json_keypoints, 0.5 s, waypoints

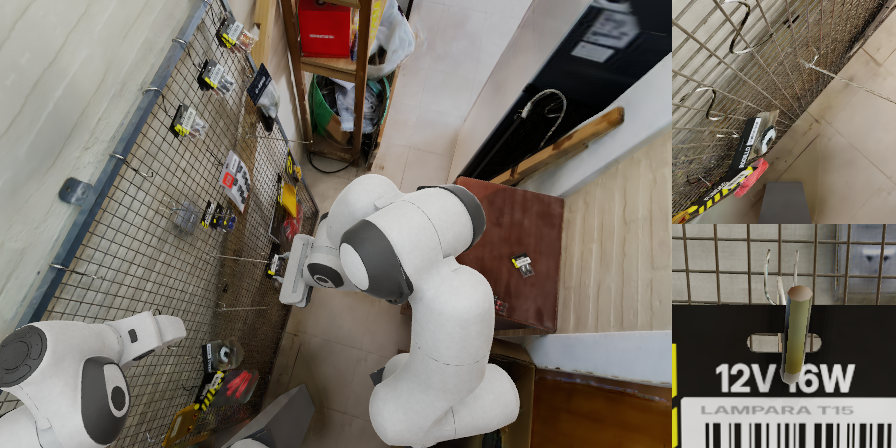R 435 -48 204, 55 71 -44, 79 -61 0, 40. L 321 233 501, -2 0 -100, 1 -100 0, 78. Camera 169 -118 1219, 29 -13 -95, -44 -90 -2
{"right": {"points": [369.2, -133.1, 256.8, 411.2, -29.2, 204.4, 459.1, -66.1, 204.4]}, "left": {"points": [322.9, 232.4, 620.5, 321.5, 183.8, 500.4, 320.6, 281.8, 500.8]}}

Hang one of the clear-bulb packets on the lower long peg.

{"right": {"points": [389.7, -111.9, 232.6, 434.4, -3.5, 194.3, 480.3, -37.5, 194.3]}}
